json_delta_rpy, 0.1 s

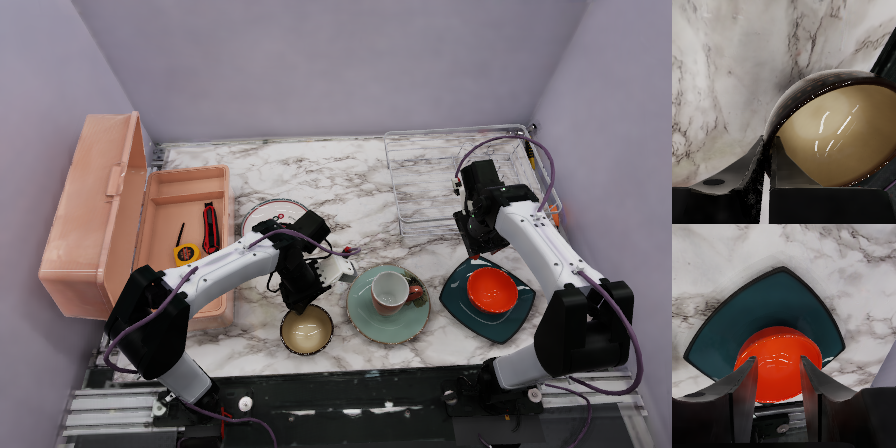R 285 -312 130, 30 -19 -94, 17 -96 24, 34. L 184 93 79, -12 -30 -95, -94 -28 21, 7. Camera -154 17 924, 55 -1 -84, -3 -100 -1

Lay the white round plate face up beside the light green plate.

{"right": {"position": {"x": 2.1, "y": 11.1, "z": -1.3}, "rotation": {"roll": -0.9, "pitch": -1.0, "yaw": 2.2}}, "left": {"position": {"x": 6.0, "y": 4.4, "z": 8.2}, "rotation": {"roll": -0.5, "pitch": -0.5, "yaw": 1.3}, "grip": 0.00}}
